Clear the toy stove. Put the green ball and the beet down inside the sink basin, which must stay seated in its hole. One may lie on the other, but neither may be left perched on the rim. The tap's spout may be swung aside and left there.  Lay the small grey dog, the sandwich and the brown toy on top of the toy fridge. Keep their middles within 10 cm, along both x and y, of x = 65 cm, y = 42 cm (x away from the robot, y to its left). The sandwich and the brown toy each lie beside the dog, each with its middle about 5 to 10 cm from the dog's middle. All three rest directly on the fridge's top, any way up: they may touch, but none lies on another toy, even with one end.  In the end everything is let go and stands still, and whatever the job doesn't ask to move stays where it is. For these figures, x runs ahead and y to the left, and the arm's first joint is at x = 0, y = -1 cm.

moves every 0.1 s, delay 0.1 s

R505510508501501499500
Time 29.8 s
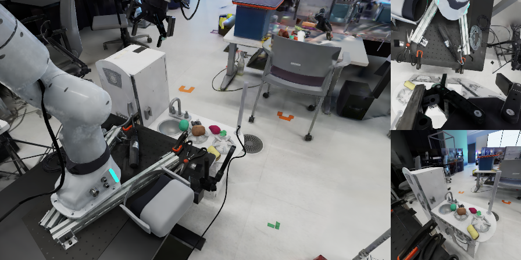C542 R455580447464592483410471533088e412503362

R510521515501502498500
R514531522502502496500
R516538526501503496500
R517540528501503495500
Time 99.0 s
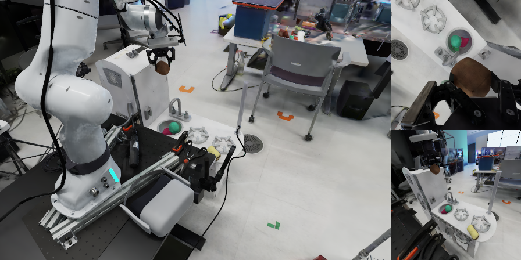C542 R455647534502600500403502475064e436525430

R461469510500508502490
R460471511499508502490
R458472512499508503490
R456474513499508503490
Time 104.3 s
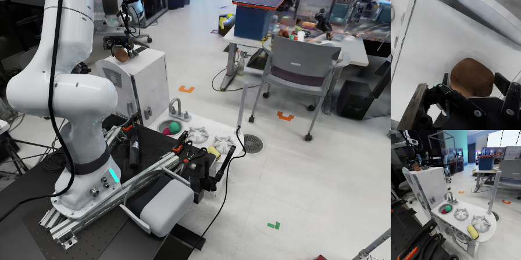C542 R399645560501600500400501503083e416540447

R506450494
R510439490
R518448482500498502500
R526461475500497502500
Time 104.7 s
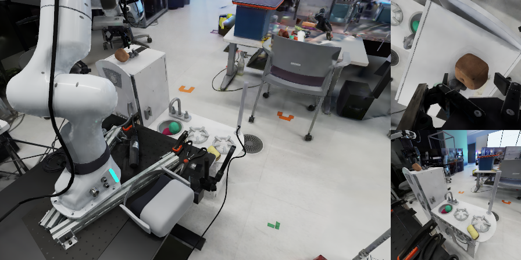C542 R401631559502600500400502504083e417535443

R532483468499495503500
R535498462499494503500
R534508461499494503500
R533511462501493503500
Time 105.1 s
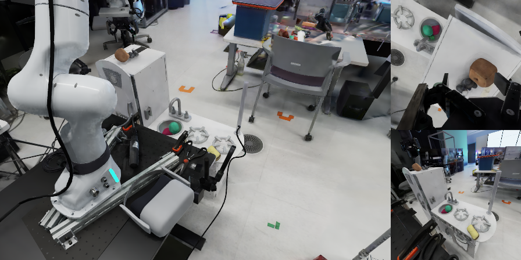C542 R412623552503600499400503502083e420527436

R531512463502493503500
R530512464502493503500
R530513464502493503500
R530513465502493503500
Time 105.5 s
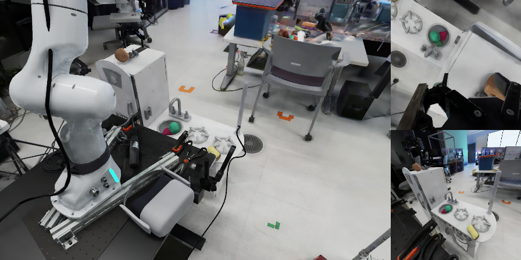C542 R424626542502600498400502497083e424521430

R530515466503493502500
R530516467503493502500
R529518468503493502500
R530518469503493502500
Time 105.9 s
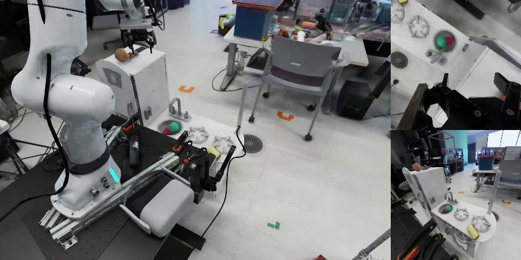C542 R435630533502600497400502492083e427518425

R530520470503493502500
R531520471503493502500
R530521472503493502504
R530522473503493502500
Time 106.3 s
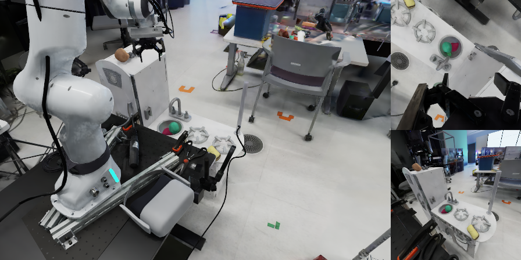C542 R445636524502600497401501487083e430516421

R529523473503493502500
R529524474503493502500
R528525475503493502500
R528526476504494501500
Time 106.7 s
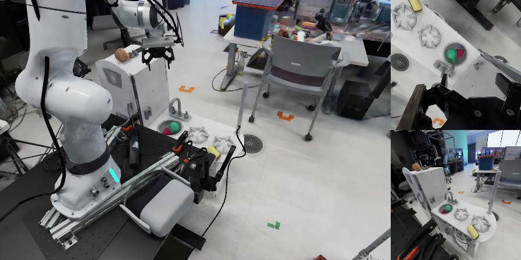C542 R456644516501600497402500482087e433515419

R528527477504494501500
R528529478504493501500
R528531480503493501500
R528533481503493501500
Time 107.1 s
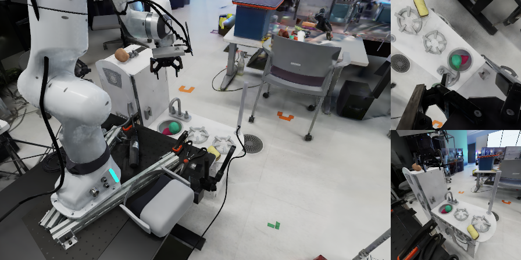C542 R466651508501600497402500478087e437516418

R529535483503493501500
R529536483503493501500
R529537484503493501500
R530537484503492500500
